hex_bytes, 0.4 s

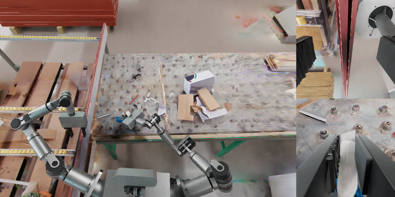R -152 1149 569, -58 62 53, 68 0 74, 17. L -429 1052 381, 2 90 -43, 100 -1 2, 71. Camera 1238, 1 85 53, 100 -2 0

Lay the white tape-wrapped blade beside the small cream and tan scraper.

8788188DE8088277FDD76800800800800800800018
